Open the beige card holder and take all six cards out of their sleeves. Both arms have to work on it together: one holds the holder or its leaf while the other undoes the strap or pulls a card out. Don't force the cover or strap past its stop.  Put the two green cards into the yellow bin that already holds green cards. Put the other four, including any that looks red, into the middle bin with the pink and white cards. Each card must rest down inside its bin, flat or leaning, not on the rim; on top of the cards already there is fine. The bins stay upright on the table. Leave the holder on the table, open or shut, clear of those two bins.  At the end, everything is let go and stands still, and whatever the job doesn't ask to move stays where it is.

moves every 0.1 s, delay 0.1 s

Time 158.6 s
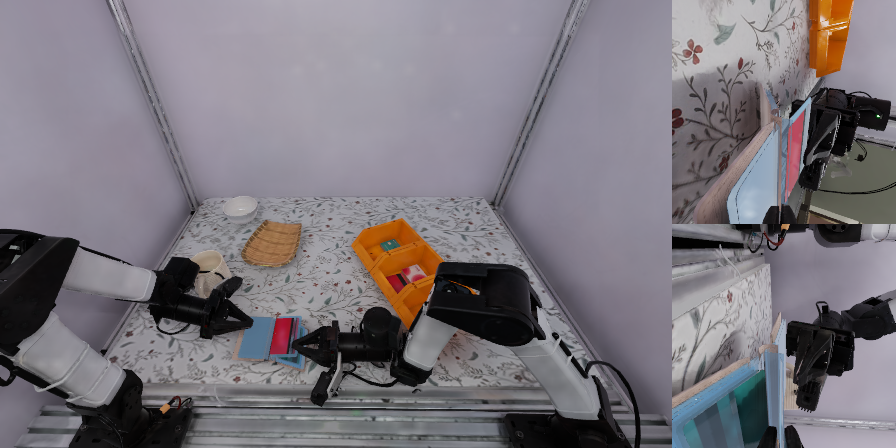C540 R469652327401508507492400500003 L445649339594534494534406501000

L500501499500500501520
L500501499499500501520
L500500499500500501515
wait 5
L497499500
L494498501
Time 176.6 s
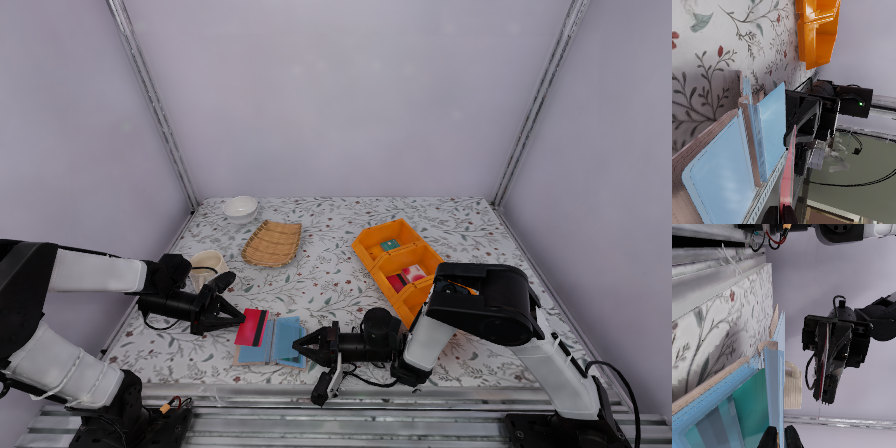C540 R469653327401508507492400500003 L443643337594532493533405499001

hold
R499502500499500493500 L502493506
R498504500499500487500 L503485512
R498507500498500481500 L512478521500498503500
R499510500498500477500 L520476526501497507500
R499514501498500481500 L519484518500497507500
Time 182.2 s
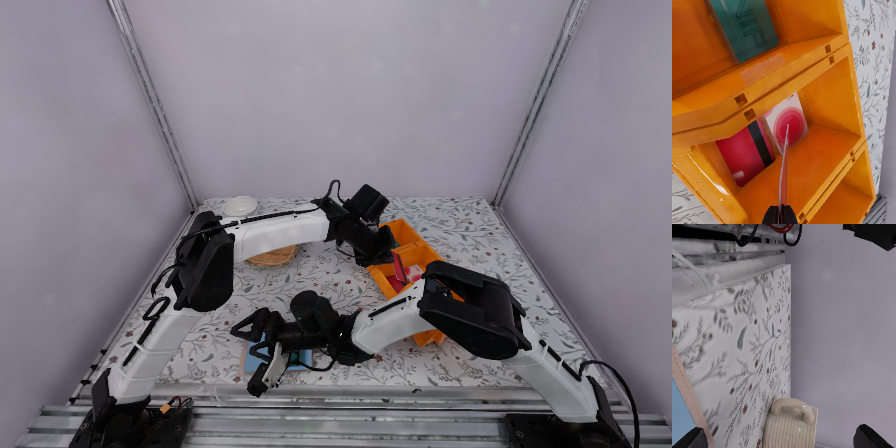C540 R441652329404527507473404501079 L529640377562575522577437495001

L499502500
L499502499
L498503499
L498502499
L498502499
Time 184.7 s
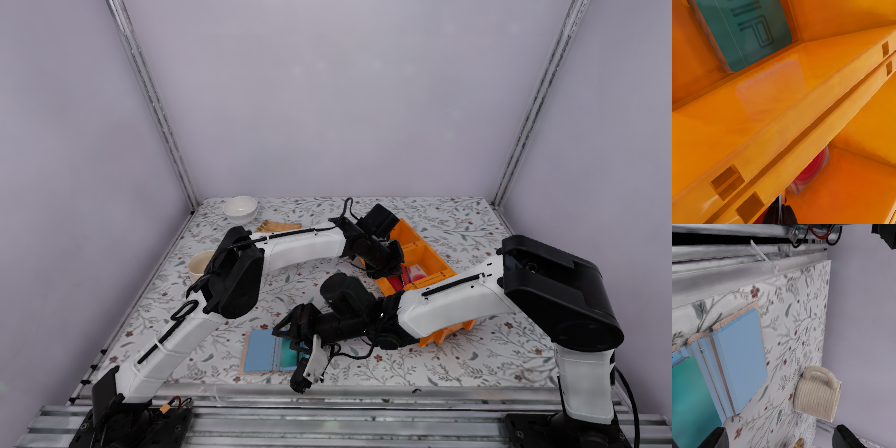C540 R468648327415551508449414503056 L537655380562575521578437494000

R546521483498498491500 L505503499500499500516
R546523476499498493500 L499493497500499500512
R545522474499498494500 L492482494
R530512483 L482468492
R514502490 L473454490
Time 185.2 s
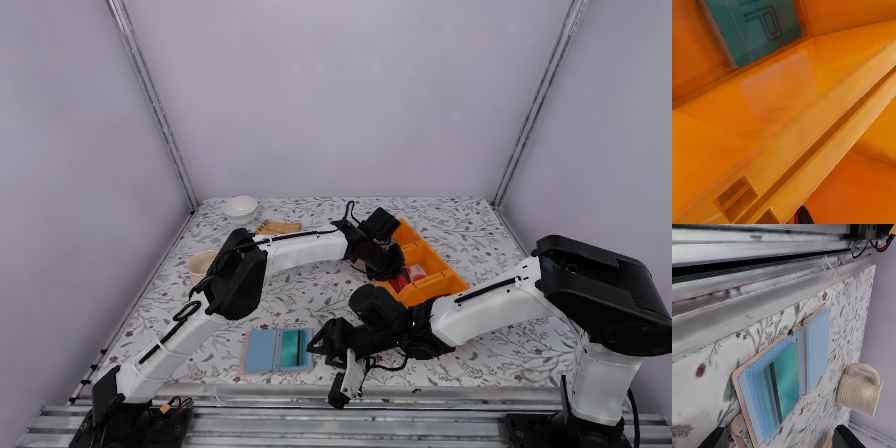C540 R485656321421562506439421507056 L535659378560577520579439496015

R503496496502499503500 L471440491501499497500
R502497497502499502500 L467443489501500501512
R503498497 L462453487499501505512
R504500496 L452468485497501511508
R503499497 L457481488497501511500
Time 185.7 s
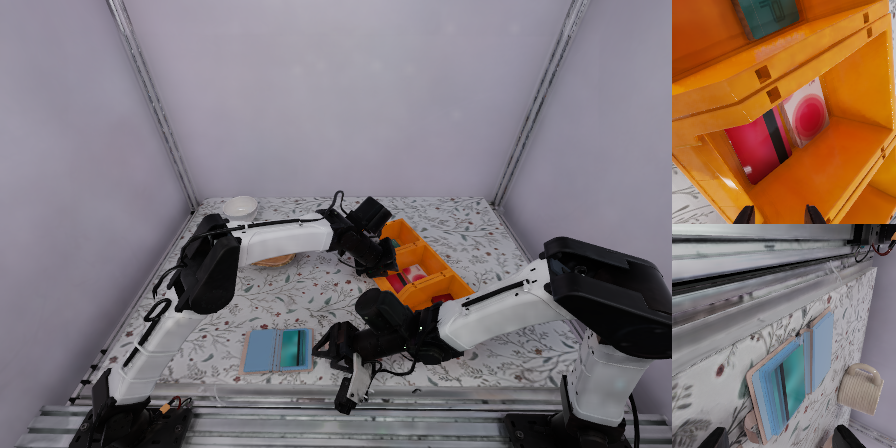C540 R485655321420560507440420505056 L526645372558580518581442496026

R502500497 L454485487497501512511
L452486485497502513511
L445485482497502514507
L455480486498502511500
L453479486499502511511
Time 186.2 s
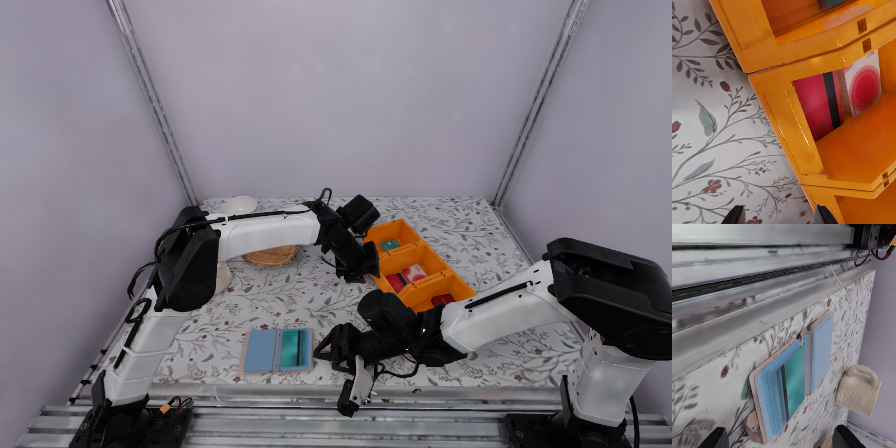C540 R485655320420560507440420504056 L511646367544589512590456498037

L452480485498502512511
L445485481497503515507
L453485485497502512500
L452488483497502513511
L451492479497502514511
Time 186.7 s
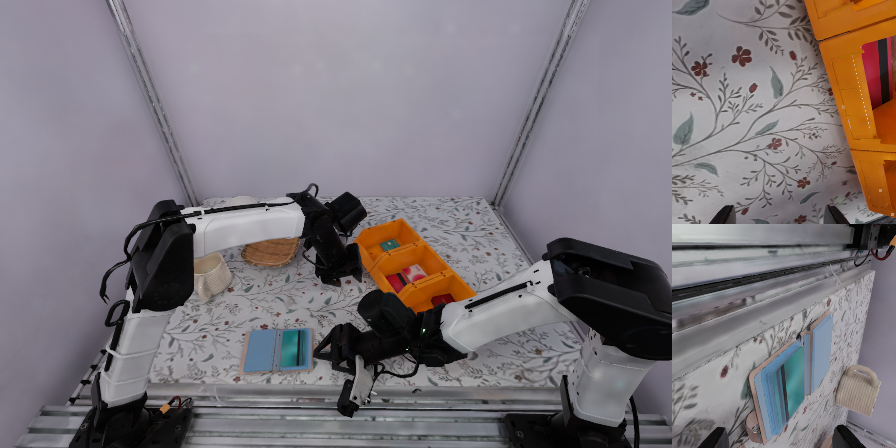C540 R485655320420560507440420504056 L499643362533594509595467497051

L445496474496503517508
L455494479497502514500
L459497478497502513500
L461503474497502512500
L457510467497502514500
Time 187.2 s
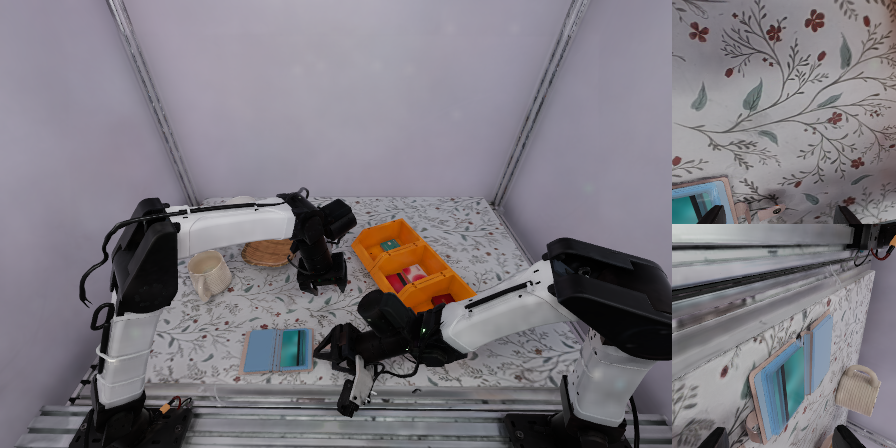C540 R485655320420560507440420504056 L486647356518598504598483497058

L464505474498502511500
L473505474499502509500
L479505477499502507500
L478508476499501508500
L481507479499501507500
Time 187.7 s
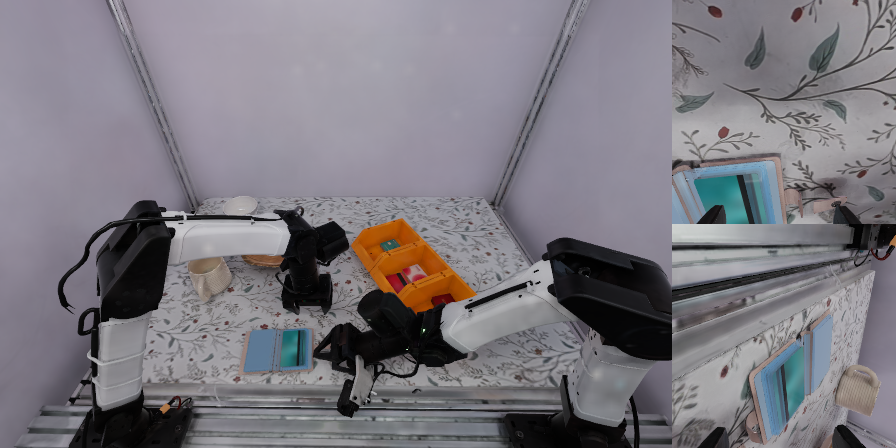C540 R485655320420560507440420504056 L476654346504600499600496494058

L485502485500500505500
L487499488500499503500
L488497490501498503500
L489496490501498503500
L489495490
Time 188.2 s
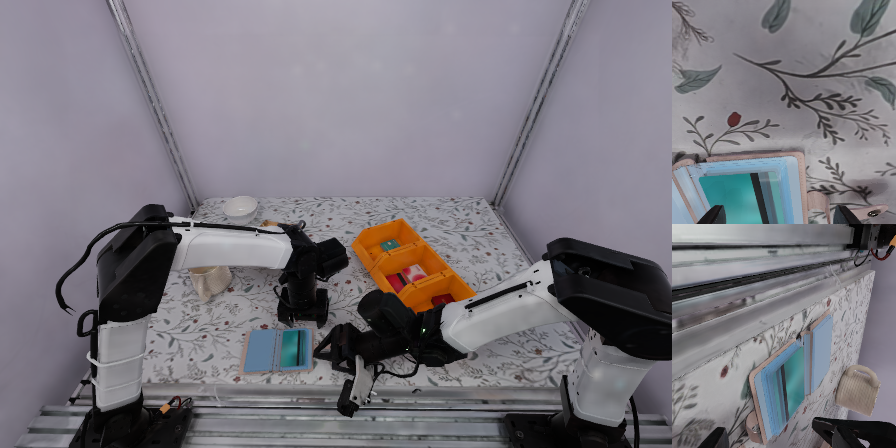C540 R485655320420560507440420504056 L474659342499600498600501493058

L490495490500499502500
L488496491
L489495491500499502500
L490494492
L492491494
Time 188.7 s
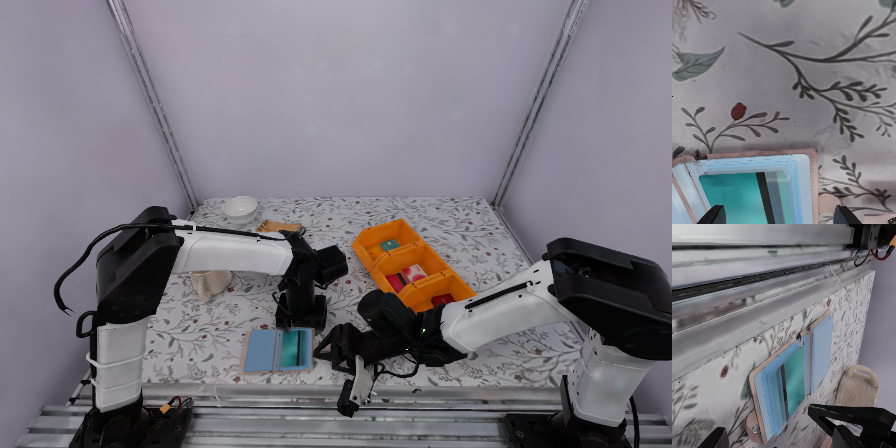C540 R485655320420560507440420504056 L473661340496600498600503493058

L493490496
L492490497
L492490497
L492490496
L492490497
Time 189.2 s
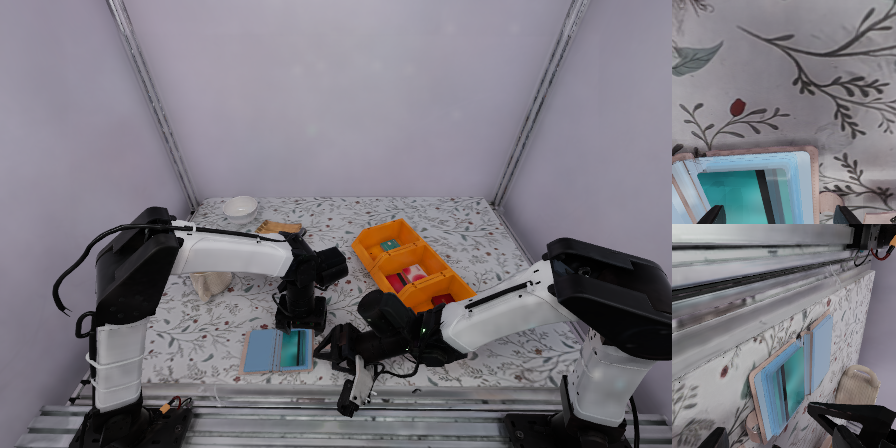C540 R485655320420560507440420504056 L472660340497600498600503493058

L493493497
L494498497
L495502497499500503500
L496503498
L499502499
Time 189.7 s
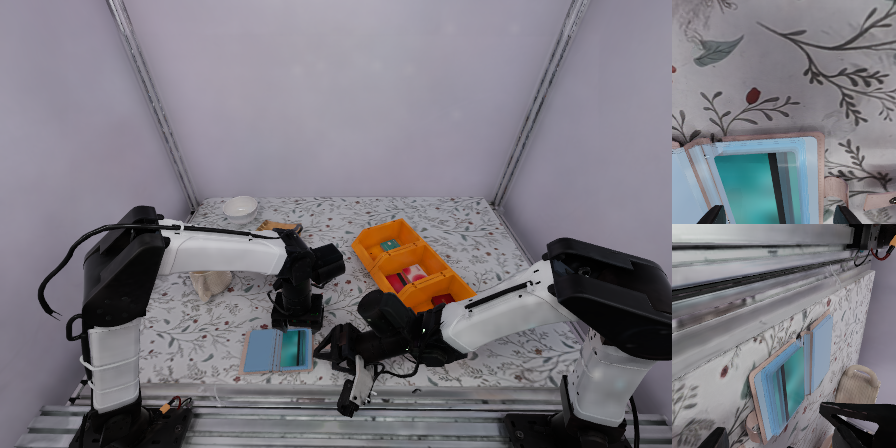C540 R485655320420560507440420504056 L471658339496600499600504494058

L500502499
L501502500
L501503500
L501502500
L501502500
L501502500
L501502501
L501502501
L501502501
L499507500500497499500
L498512499500494498500
L497516498500492498500
L497516499500491497500
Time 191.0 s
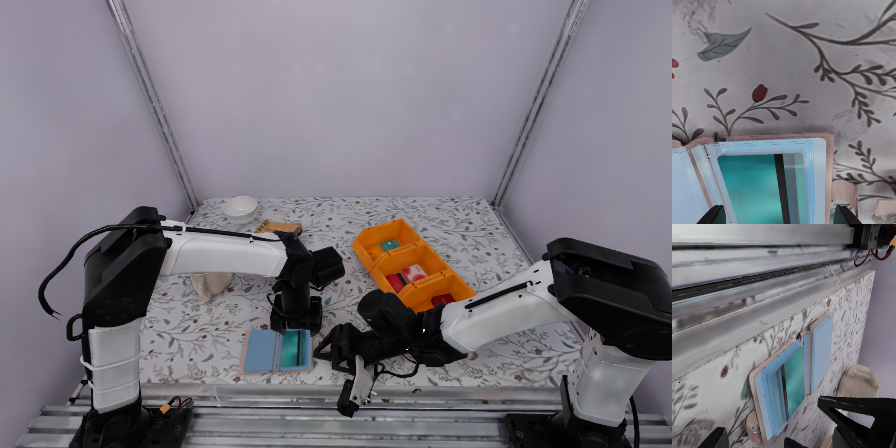C540 R485655320420560507440420504056 L469661338495600498600505497058

L501510501501492496500
L503508502501494496500
L504507502501496496500
L504505502500497496500
L502507502500498497500
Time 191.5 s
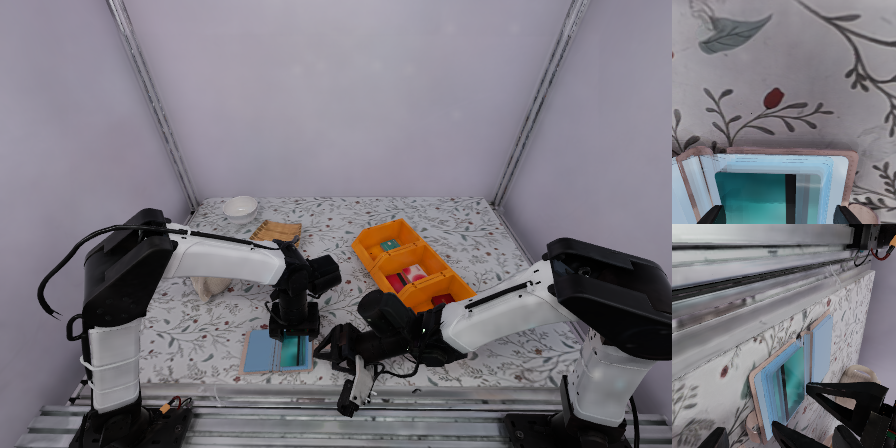C540 R485655320420560507440420504056 L469664337496600499600504503058

L502508501
L502508501
L502507500
L501506500
L500506500499499499494
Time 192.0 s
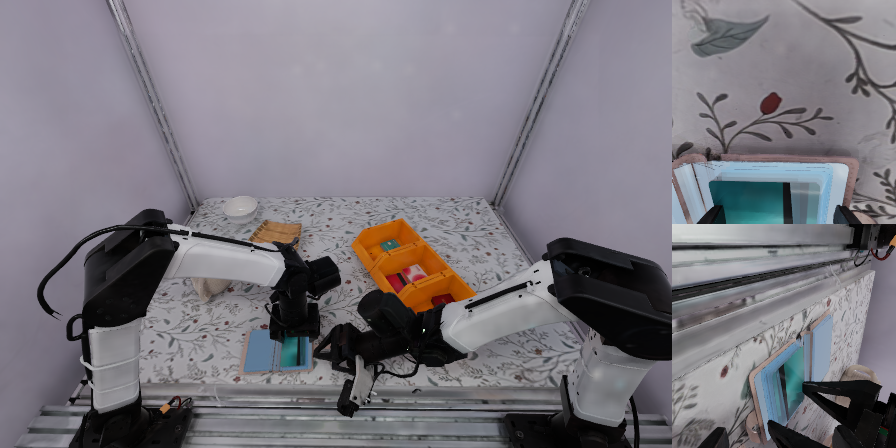C540 R485655320420560507440420504056 L469665338497600500600503503058

L500506500499499499494
L501506500499499499489
L502505500499499498489
L502505500499499498489
L500506499499500499489
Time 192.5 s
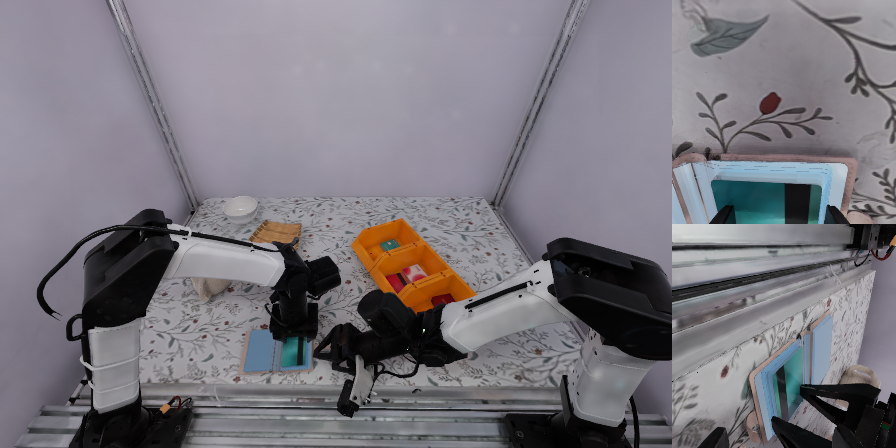C540 R486655320420560507440420504056 L469665338498600499600502503045

L500506499499500500489
L499506498499500500489
L499506499499500500494
L499506499499500500494
L498506499499500500494
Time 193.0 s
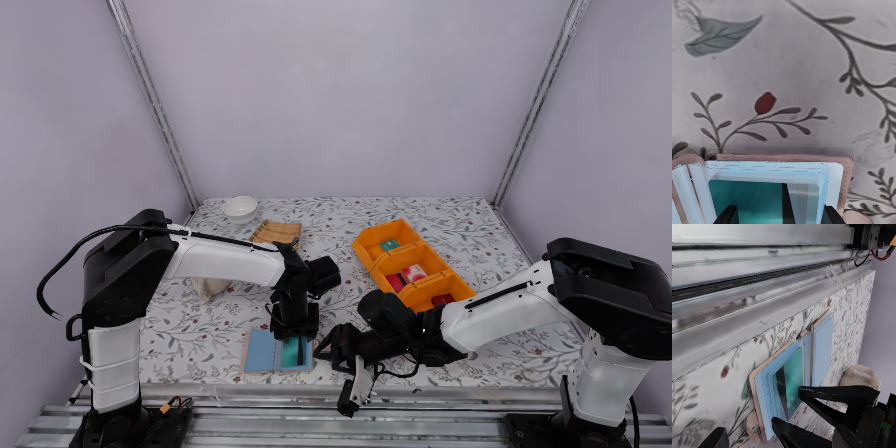C540 R486655320420560507440420504056 L470665338498600499600502503044

L498506498499500500504
L498506498
L498506498
L498506498
L498506498
L498506498
L498506499
L498506499
L498506498
L498506498
L498506498
L498506498
R500500500500500501495 L498499499499501493507
R500500500500500501495 L498492499499502485500
L498489499499503478500
L499487500499504474500
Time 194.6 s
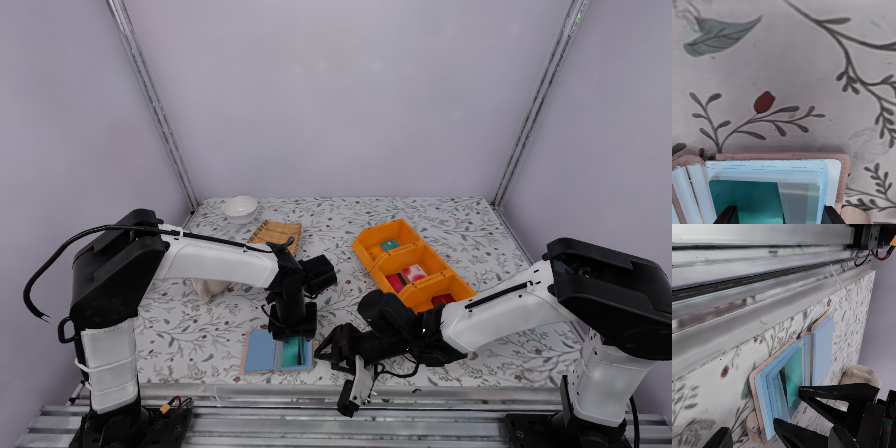C540 R486655320420560507440420504052 L469664338509600500600491503044

R492496504500500498500 L499486499499505473500
R485493507499500496500 L499485498500506472500
R473488512499500492500 L499484498500506472500
R465486515499500489500 L500483499500506473500
R475497511499500488500 L502485500500505479500
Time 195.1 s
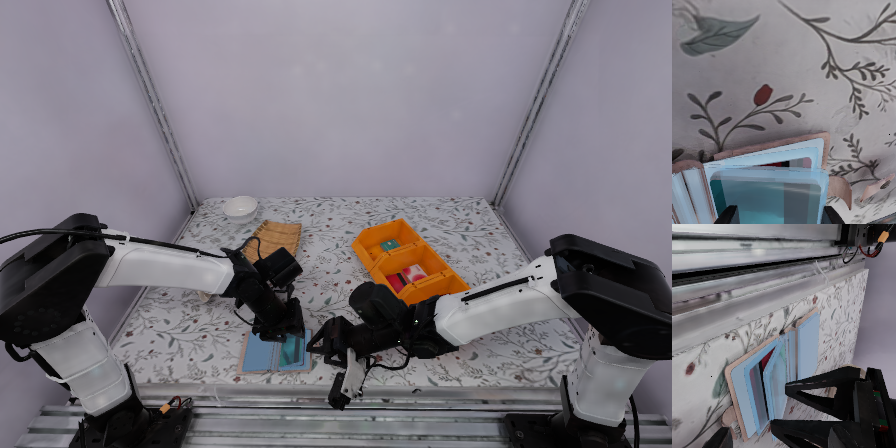C540 R477648323420560507440420503052 L467662337540592499592460502043

R485508508498500485500 L503485500501506478500
R492514505498501484500 L503484499501506477500
R494514505498501486500 L503485499501506480500
R497511503499501490500 L503485499501506478500
R503512501499501492500 L503484500501507475500
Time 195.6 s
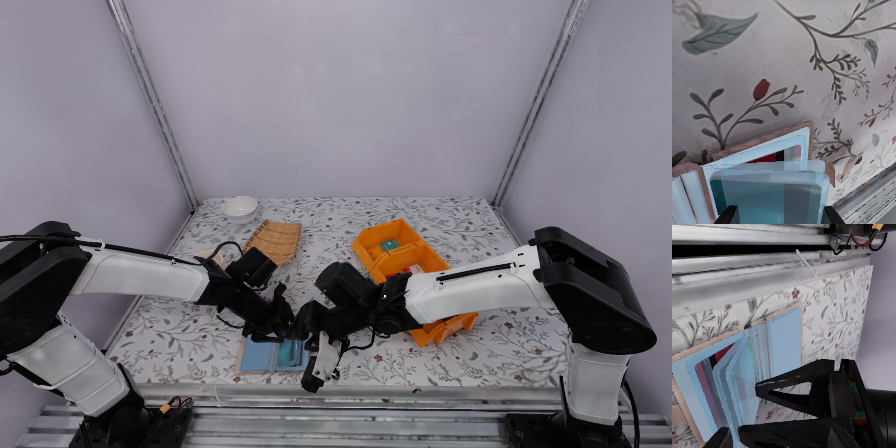C540 R471646326426567505433426504052 L466661337557582496582443502043

R504513501499501494500 L504485499502506478500
R501510502500501495500 L505486499503506484500
R496511502500501497500 L506488500504505491500
R492513503501501497500 L506488500504504493500
R493510502 L507488500503504494500
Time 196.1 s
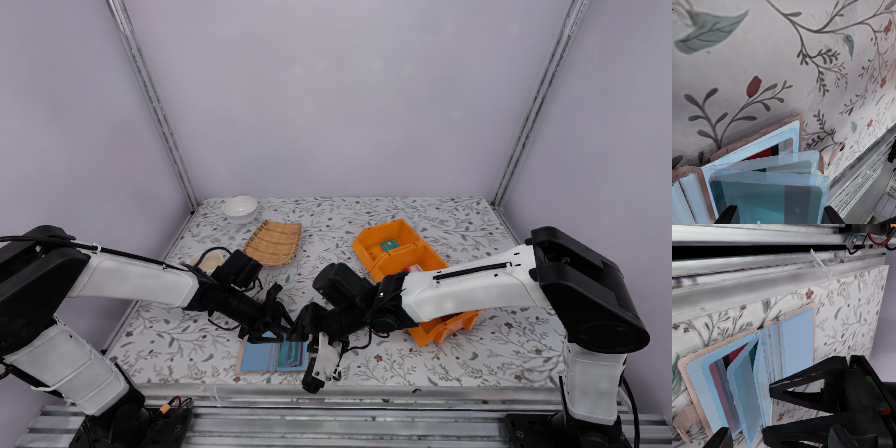C540 R472650326430571505429430505052 L465660337568573495574432502043

R492507501 L507488500503504494500
R492504501 L506488500503504494500
R491503502 L505489501503503495500
R490505502 L504491502503502497500
R490505502 L502494503
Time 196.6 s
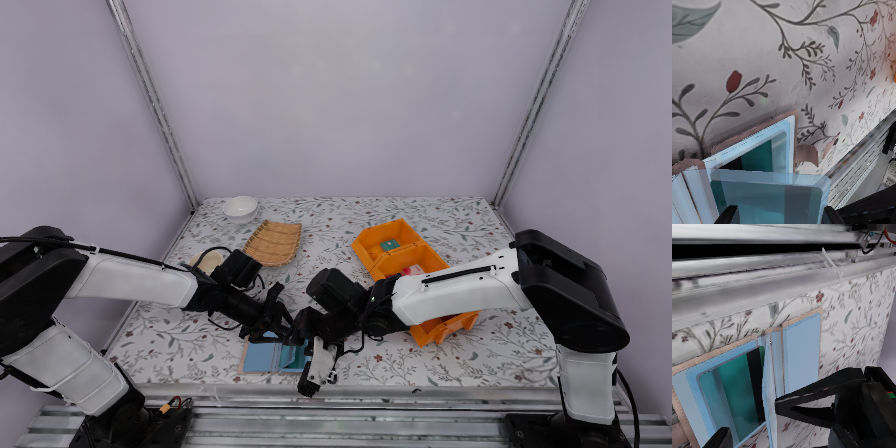C540 R470653326431572505428431505052 L466658336571570493570429498043

R489504502 L501497503
R490501502 L501499503
R491498502 L501499503
R492496502501500503500 L501499503
R493495503501500503500 L500499503
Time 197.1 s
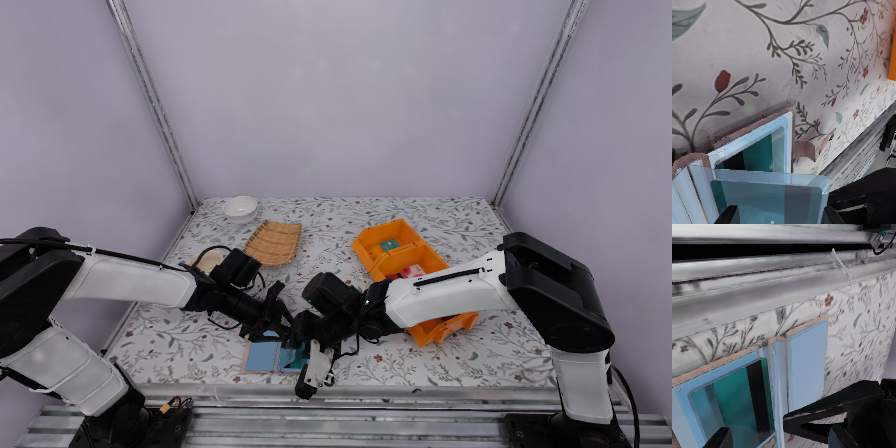C540 R469655326432573505427432505052 L467657336571570493570428497043

R493496502501500503500 L500499503
R494496502 L501499503
R496498501 L501499503
R498499501 L500499503
L500500502
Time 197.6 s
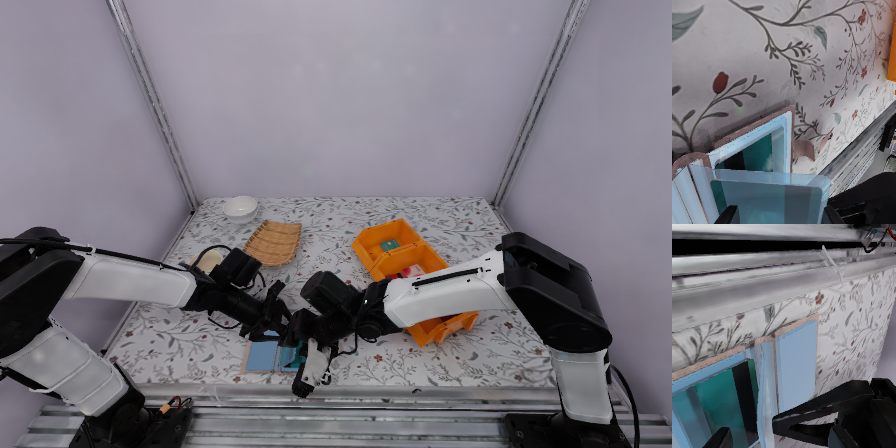C540 R467654327430571505429430504052 L467657337572570494570428497043

hold
hold
hold
R502503500 L499501500500499500504
R504505500
R504505500499500500494
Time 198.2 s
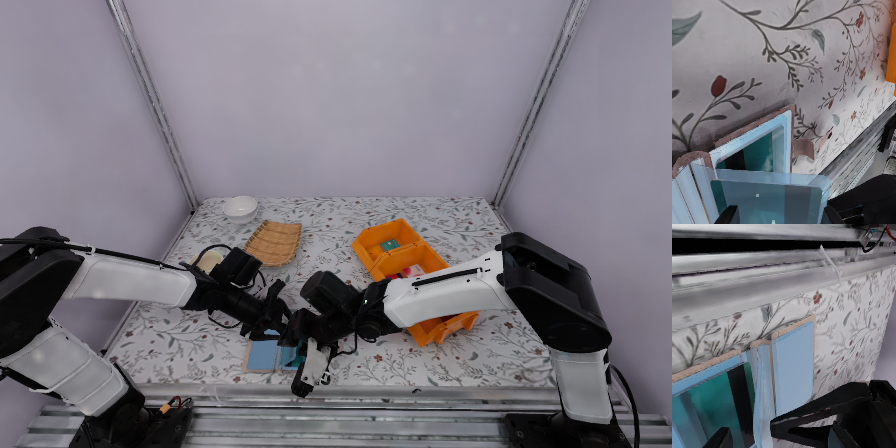C540 R467654327430571506429430504052 L467657337571570494570428497043

R504506499499500499494
R506507499499500499489
R506507499499500498489
R506507499499500498489
R507508498499500498489
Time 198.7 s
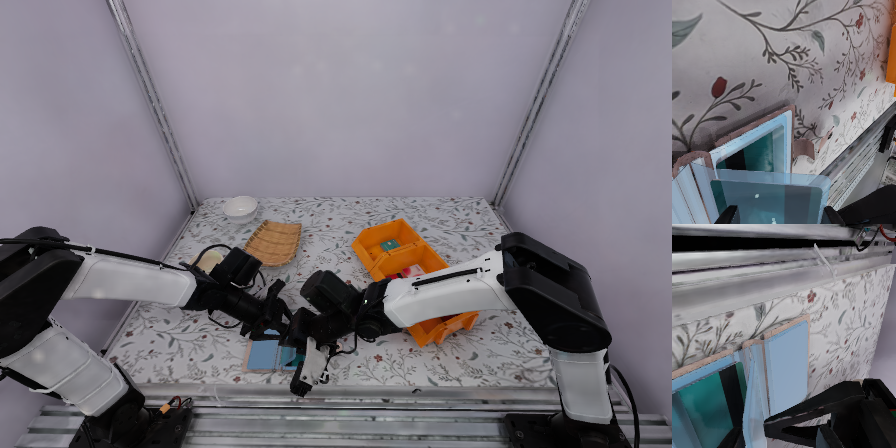C540 R466653327429570506430429504035 L467657337571570494570428497043

R507508498499500498489
R506507499499500498489 L499501498
R503503499499500499489 L499502498
R501500500499500500489 L499502498
R501500499499500500489 L499502498
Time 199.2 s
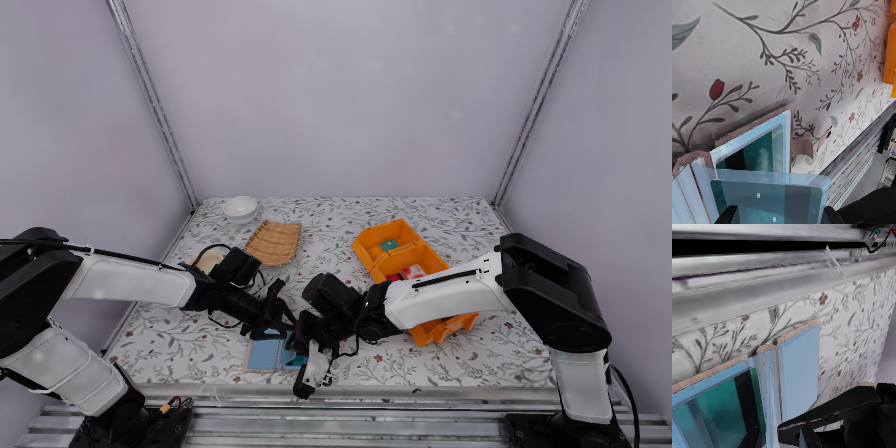C540 R468655326430571505429430504016 L467657337572569495569428497043

R501500499499500500491 L499502498
R500499499500500500493 L499502499
R499497499500500501495
R498497500500500501495
R498497501
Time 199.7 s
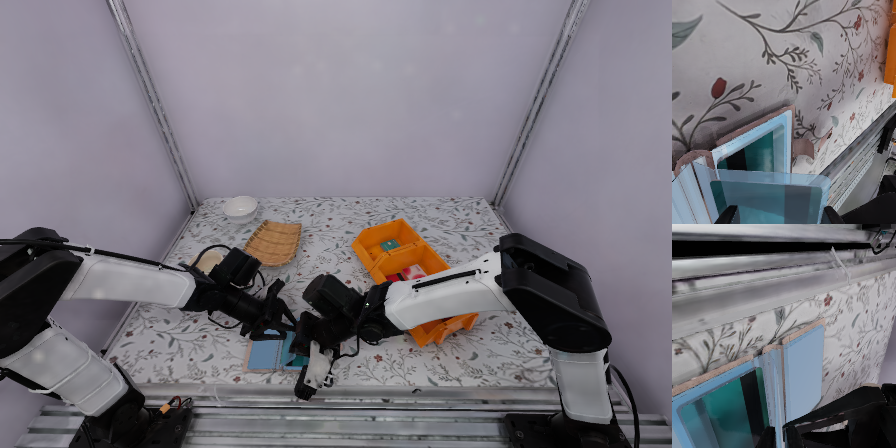C540 R468656326431572505428430504004 L467657337572569495569428497043

R499497501
R499497500499501501504
R499498500
R499498500 L499501499499501501514
R499498500 L499501499499501501513
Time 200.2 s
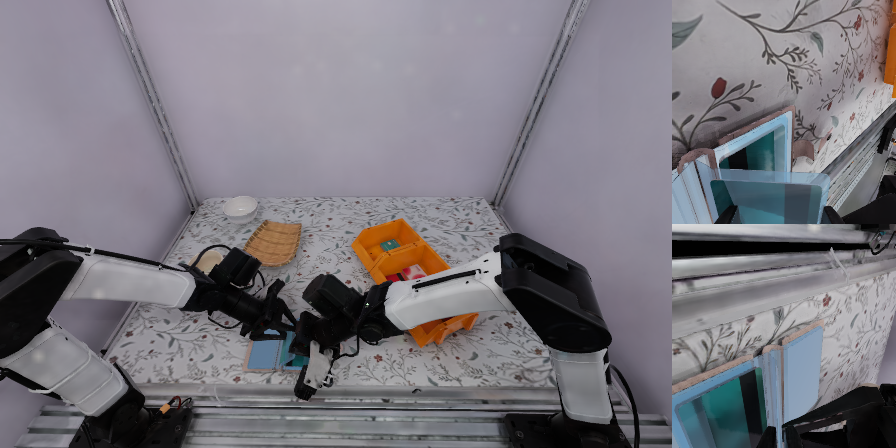C540 R468656326431572505428430504003 L467657337572569495569428497045

R499498500 L499501499499501501510
R499497500
R499497500
R499498501 L502499500
R499498500 L495493500
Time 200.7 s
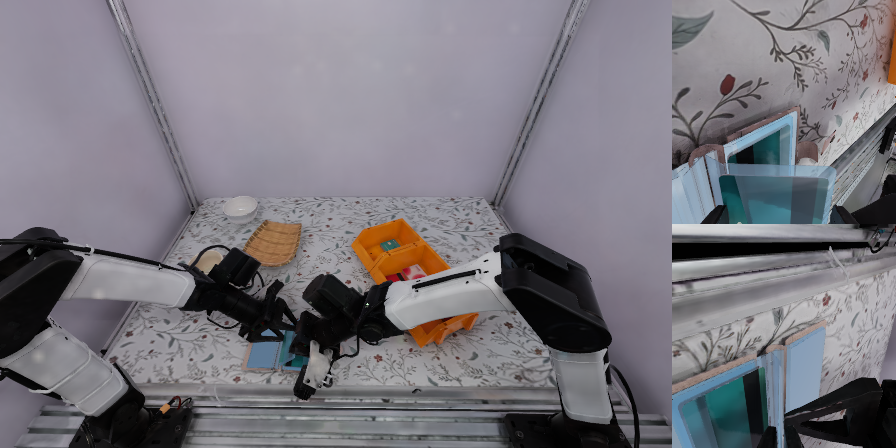C540 R468656326431572505428430506003 L466657337571570494570429498055

R499498500 L488487501
R499497501501499509500 L483484500500500493500
R500496501502499517500 L481480499500500486500
R501495501502499524500 L481481495501501479494
R499488502502500527500 L480486489499503476494
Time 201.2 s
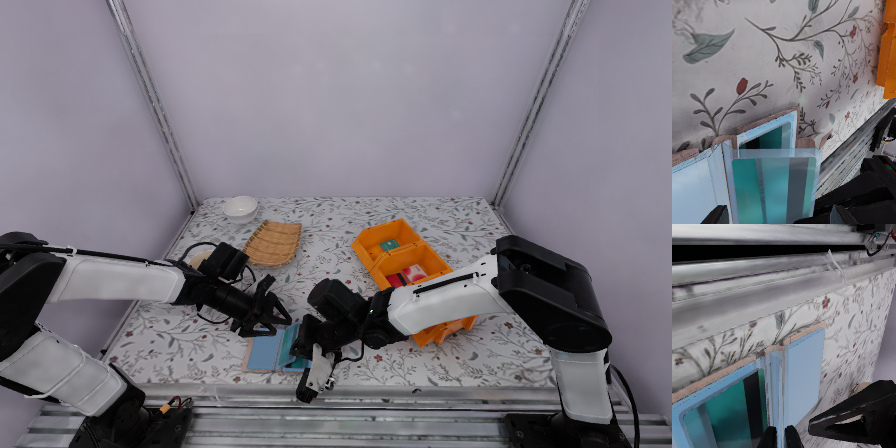C540 R469658325424564506436424504003 L460653339576565496565424501053

R497486502501500522500 L489489490500504480489
R495483503501500524500 L493485492502504479489
R493481504502500526500 L496484493504504479489
R494485505502500523500 L495488492503504482489
R496490505502500524500 L497491494503503484489
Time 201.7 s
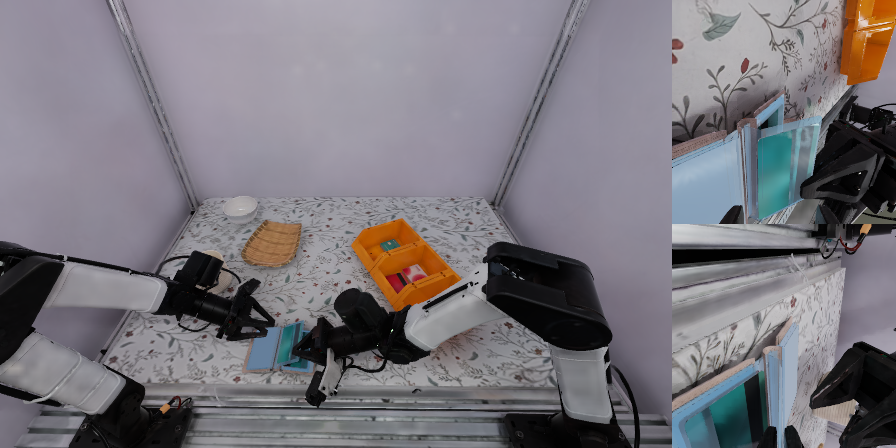C540 R470656325410544505457410504003 L454652337588547494548412504035

R497489506503501526500 L501493494503504485489
R498488505503501525500 L504499493502503489493
R499488505503501523500 L505503494501502492500
R498484505503501521500 L508502496501501495500
R499483505503501520500 L509502497501501496500
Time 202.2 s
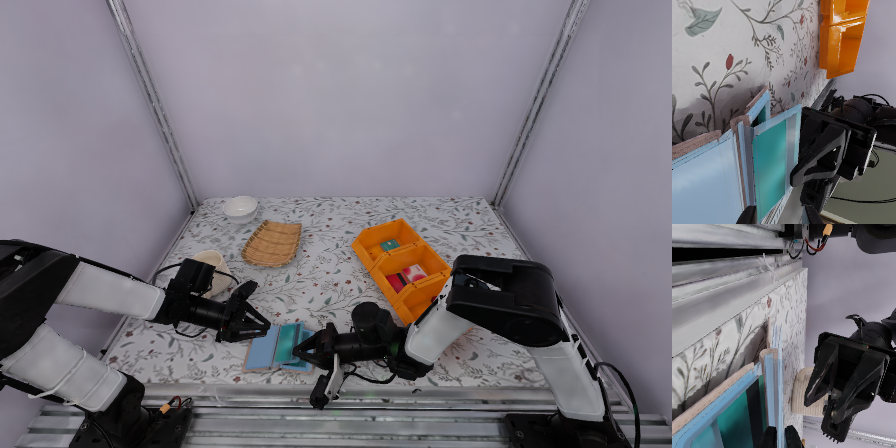C540 R469656325403522506478403502003 L454652337592538495538408501024

R500486505502501517500 L508503496500501497500
R502489505502501512500 L506503495
R502491505501502508500 L503502495
R502493505501502505500 L502501495
R501494504501502504500 L501501494
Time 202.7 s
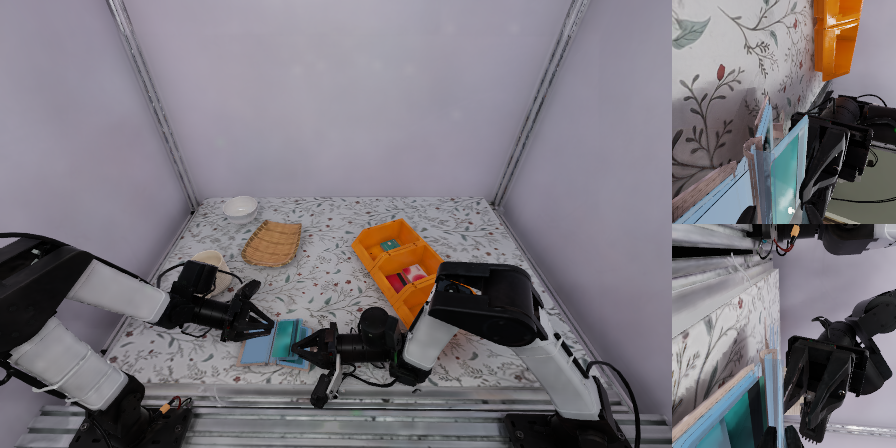C540 R469654326401511505489401502003 L456652338593536495536407498024

R501495504502502504500 L501502493
R501495504502502503500 L501503493
R501496504502502503500 L500503493
R500496504 L500502494
R500495504 L500502496
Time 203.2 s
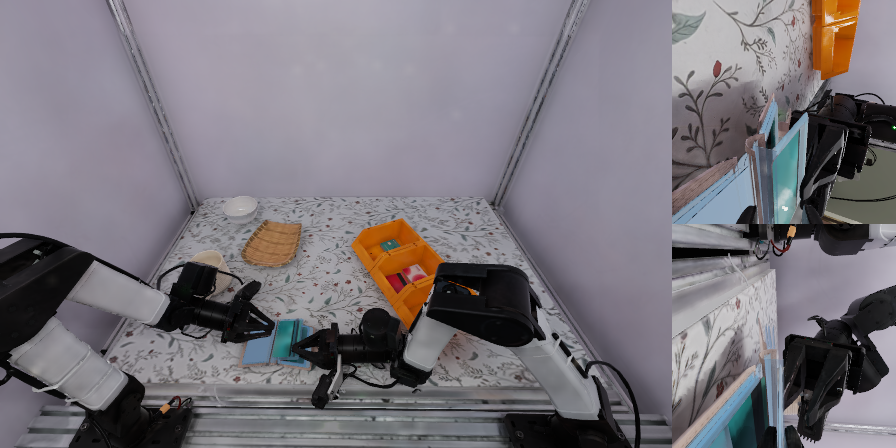C540 R469654325401510505490400501003 L457652337593535494535406499023

R499495504 L500501497
R499495503
R499495503
R499495503
R499495503
R499495503 L503503498
R499495503 L506505497
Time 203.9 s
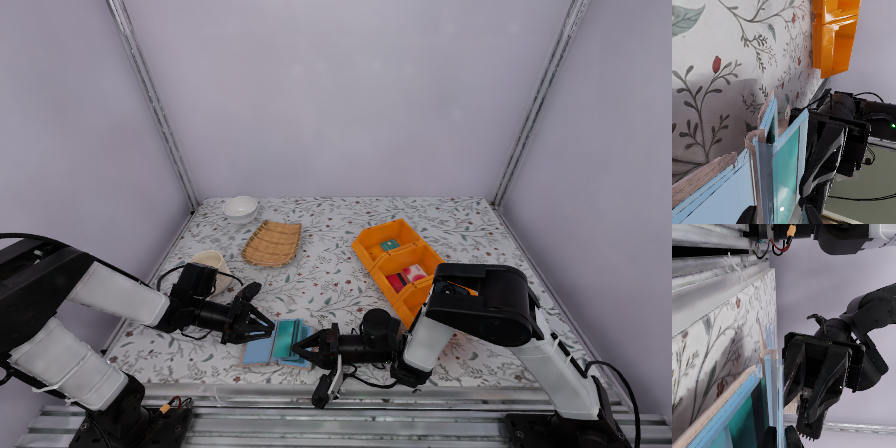C540 R469654326401509506491400501003 L457652336593535494535406500023

R499495502 L509506497
R499496501 L510508500
R499497500 L510509504500497502500
R499497500 L509509506500497502500
R499496499 L506508507500496503500
